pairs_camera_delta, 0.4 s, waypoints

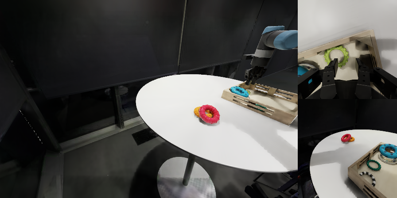R 649 -108 752, 2 87 50, 97 -13 19, 36. Camera 364, -2 -87 -50

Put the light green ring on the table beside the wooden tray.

position x=-1 y=+45 z=+23
